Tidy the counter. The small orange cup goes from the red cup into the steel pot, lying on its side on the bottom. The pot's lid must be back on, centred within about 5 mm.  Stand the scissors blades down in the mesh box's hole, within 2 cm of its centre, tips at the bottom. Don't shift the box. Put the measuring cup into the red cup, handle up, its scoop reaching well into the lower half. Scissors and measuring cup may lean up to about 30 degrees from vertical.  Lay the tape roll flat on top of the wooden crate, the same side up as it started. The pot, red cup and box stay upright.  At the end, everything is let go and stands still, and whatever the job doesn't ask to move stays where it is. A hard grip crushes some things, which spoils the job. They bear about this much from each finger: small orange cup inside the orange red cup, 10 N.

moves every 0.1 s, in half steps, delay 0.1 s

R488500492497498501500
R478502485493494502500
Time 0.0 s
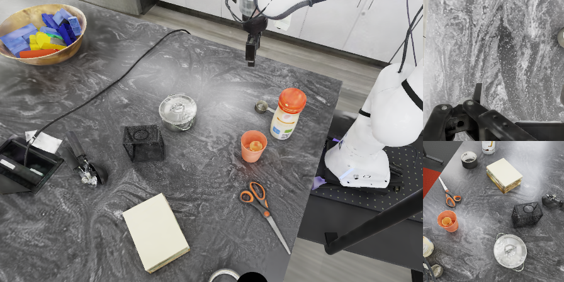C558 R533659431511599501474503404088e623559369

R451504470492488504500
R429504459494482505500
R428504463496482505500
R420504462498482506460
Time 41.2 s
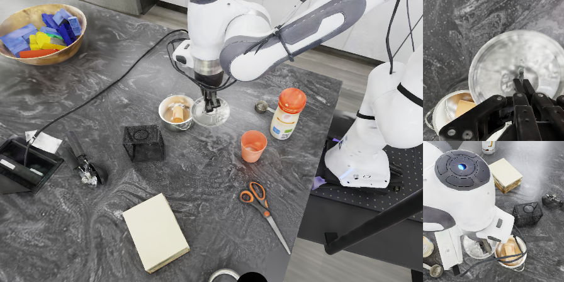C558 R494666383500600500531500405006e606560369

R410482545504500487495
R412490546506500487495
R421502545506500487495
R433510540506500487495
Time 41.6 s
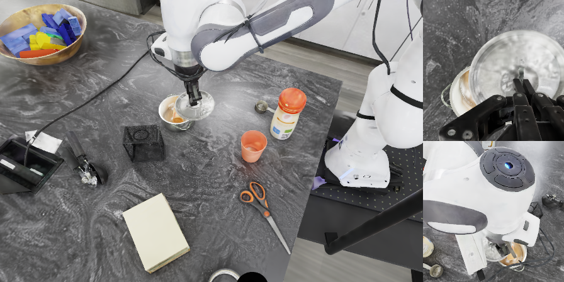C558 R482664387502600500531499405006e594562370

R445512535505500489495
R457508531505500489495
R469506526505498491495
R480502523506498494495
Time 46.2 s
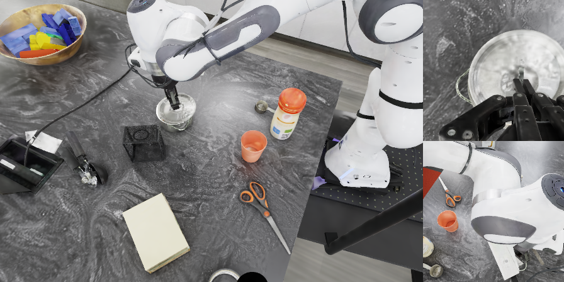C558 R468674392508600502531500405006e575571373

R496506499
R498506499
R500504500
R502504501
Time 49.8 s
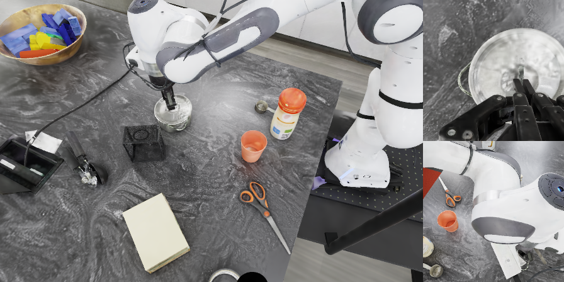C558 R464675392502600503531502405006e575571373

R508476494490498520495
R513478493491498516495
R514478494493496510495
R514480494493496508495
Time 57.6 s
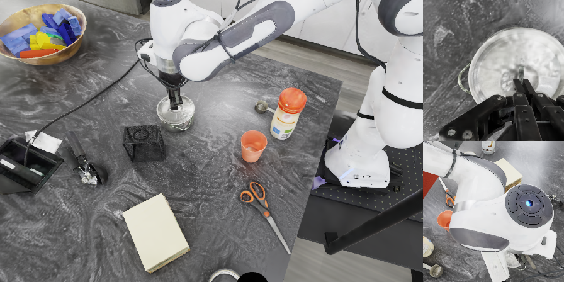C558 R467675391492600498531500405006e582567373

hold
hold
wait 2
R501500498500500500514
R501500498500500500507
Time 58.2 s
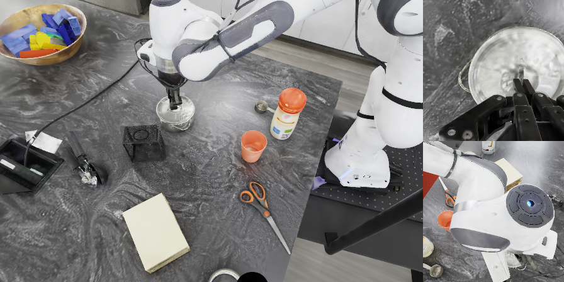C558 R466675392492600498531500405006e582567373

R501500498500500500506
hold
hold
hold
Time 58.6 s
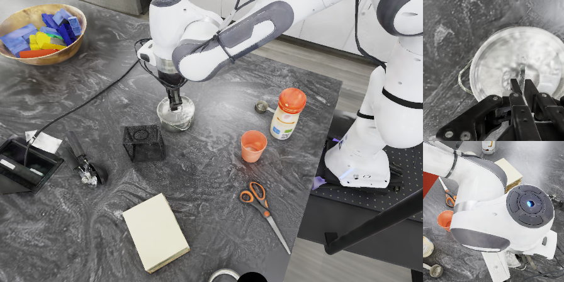C558 R466675392492600498531500405012e582567373

R500494500
R500488500
R502478492
R507468485
R518464462
R530462438499504496500
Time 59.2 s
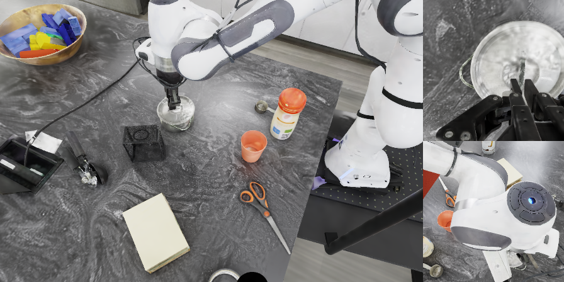C558 R465673391490600498531501405012e582567373

R543470417499508496500
R553478405500508494500
R559488405502510494500
R563492411502510492518
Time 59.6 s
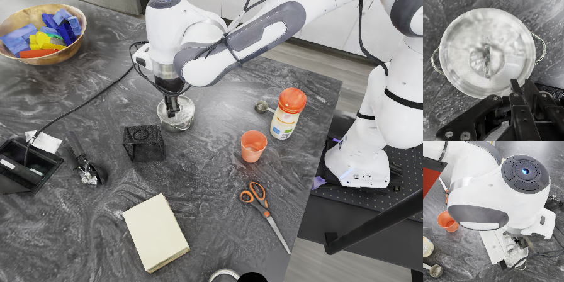C558 R466669379490599497530500405012e585565370

R564494415504510493518
R563494419504510493515
R555494446506508495506
R552494447506508495500
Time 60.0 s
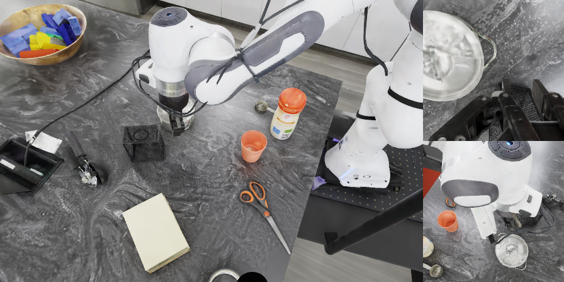C558 R471669363492600496527498404031e589564367

R553496443508508496500
R555496431508508496500
R548496448508506496500
R548496446508508496500
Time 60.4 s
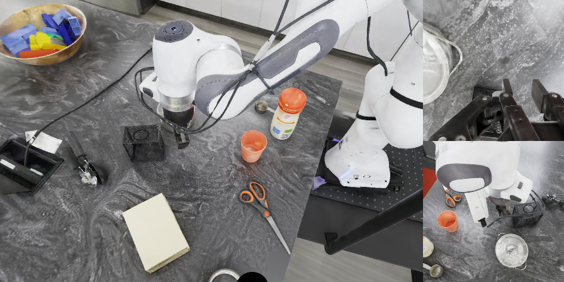C558 R475669352493600496525498403030e591563365

R548496446508508496500
R552496434506510495500
R547496452507508498500
R547496450508508496500
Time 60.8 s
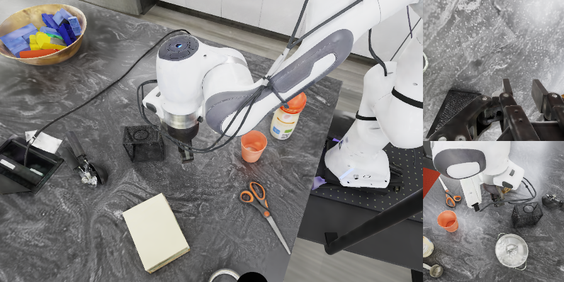C558 R478669341494600496522498403030e593563363

R548496446508508496500
R551496436508508496500
R545496455508506496500
R546496454508508496500
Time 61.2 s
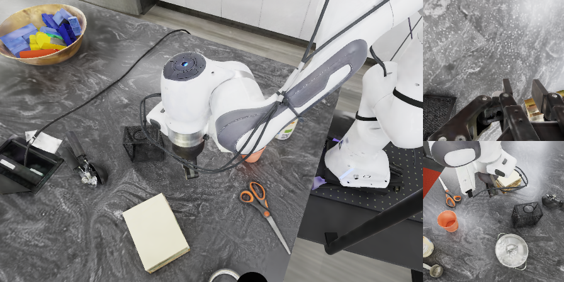C558 R482669330495600496520497402030e594562362

R547496450508508496500
R551498438508508496500
R543498455508508496500
R544498453505508497500
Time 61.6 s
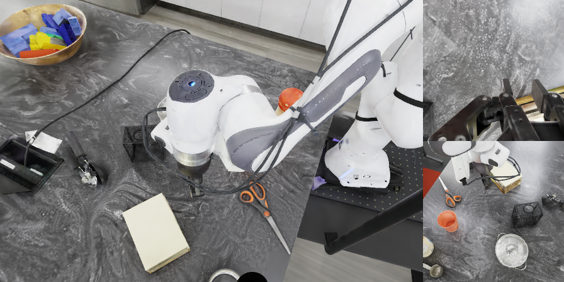C558 R485669320495600496518497402030e595562360

R543500450505508497500
R546500439503508497500
R539500456503508497500
R539502449503508497500
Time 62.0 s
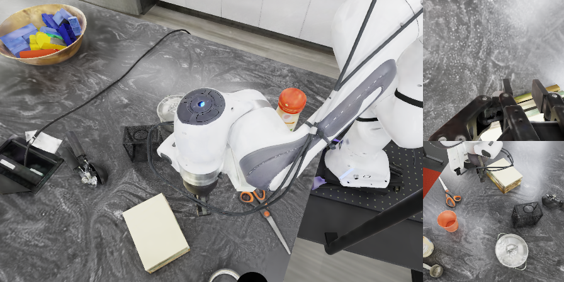C558 R490669308496600495515496401030e595562358

R536502444501508496500
R539504430501510496500
R530504444501508498500
R527504439501508498500
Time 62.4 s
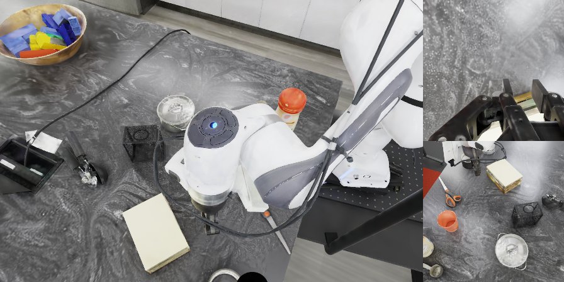C558 R495669299496600495513495401030e596562357

R525506434501508498500
R525506428501510498500
R519506439501508498500
R515508446503508499500
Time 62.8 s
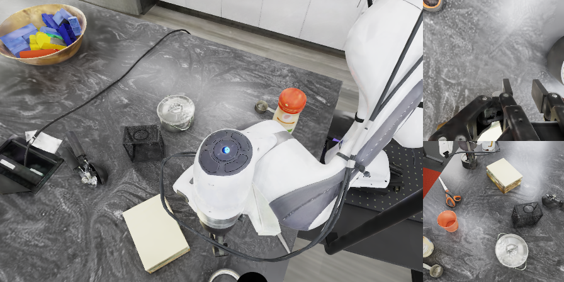C558 R499670288497600494511494401030e595563355

R509508457503508499500
R508506463504506499500
R506506468504506499500
R506504475504504499500
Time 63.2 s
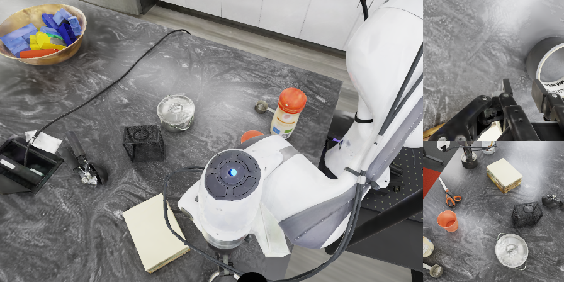C558 R502670280498600493508493401030e593564353

R503504482506504500500
R504504489506504500500
R503504490506504500500
R505504489506504500500
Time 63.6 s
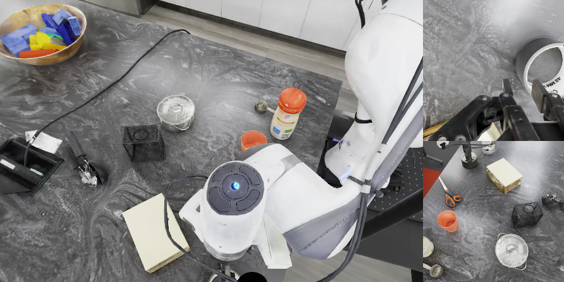C558 R502671276499600492508493401030e592564352

R505504489506504500500
R504502493506504500500
R503502499506504500500
R501502504506504500500
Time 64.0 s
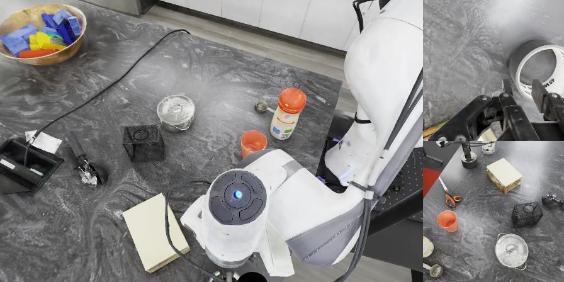C558 R503671273499600492507492401030e591565351

R501500509506502500500
R501500509506502500500
R501500509506502500500
R502500507506502500500
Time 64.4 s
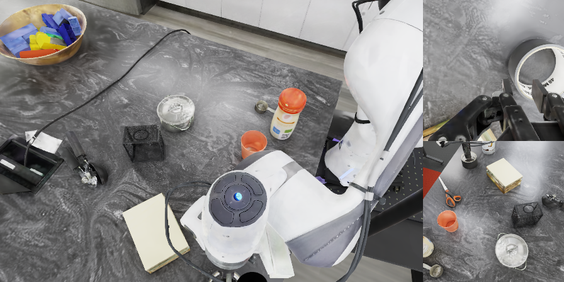C558 R503671273499600493506493400030e591565351

R505500506
R503500503
hold
hold
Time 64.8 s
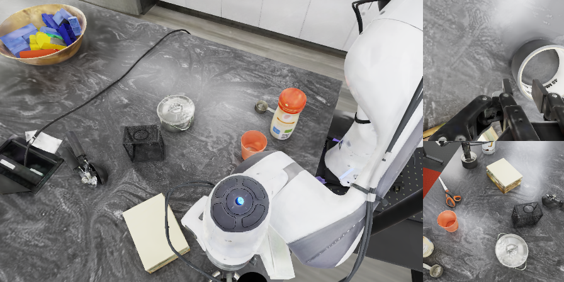C558 R503671274498600495506495400030e591565351

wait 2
R500506500
R500510500
R501524496
R504534495
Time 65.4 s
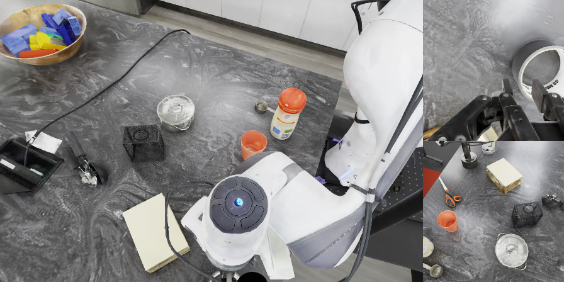C558 R503672274499600496506496400030e590565351

R502546492
R500552492
R498548493
R499544496496500505500
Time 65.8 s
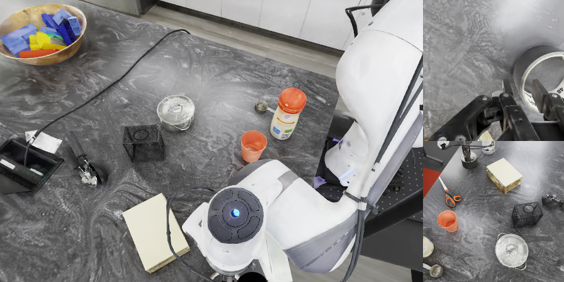C558 R504677273501600497506497400030e588566350

R499532497496500505500
R498522499496500505500
R498512499496500505500
R498506499496500505500
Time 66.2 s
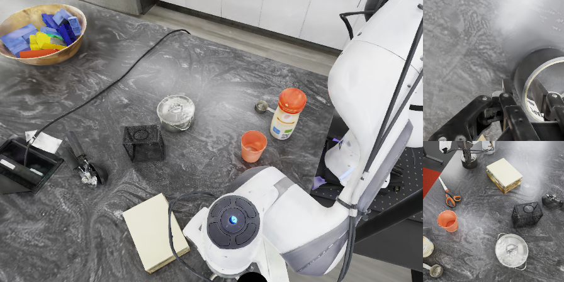C558 R504682273501600497506497400030e585567349

R496504499496500507470
R496504499496500507470
R498504499496500505473
R501504503497500503482
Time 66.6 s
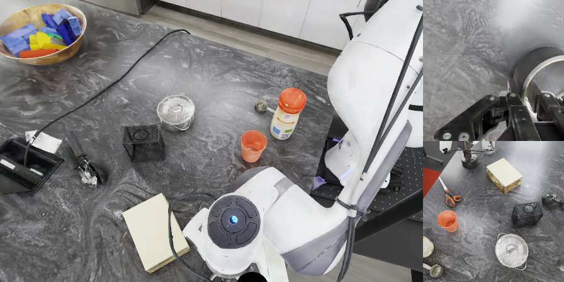C558 R504682273500600496506496400013e585567349

R503502505499500504491
R503502505499502502493
R503502505499502502493
R501502504500500500493
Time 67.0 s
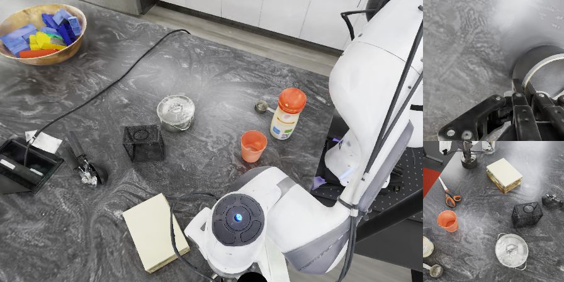C558 R504682272499600495506495400008e586567349

R501502504
R501502504
R501502504
R501502504
R501494504
R501488504
R495468509501502498493
R490446512
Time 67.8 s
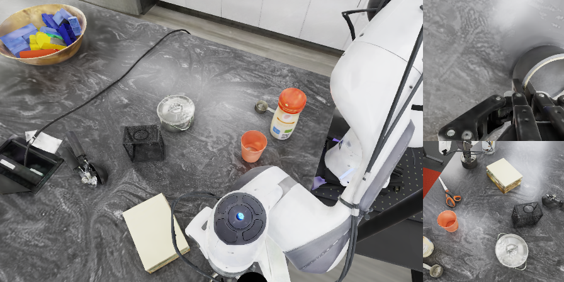C558 R503682273498600495506495400007e587567349

R474418523501506498493
R459394531499510497493
R444396539497512495493
R436408543497512495493
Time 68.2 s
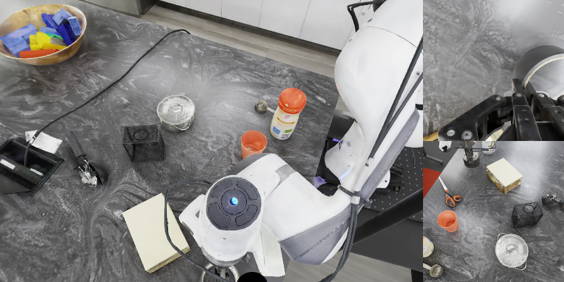C558 R499675278497600496501496400007e589566351

R434424542497510495493
R452446525498506493493
R450456524498506493493
R444462524498506493493
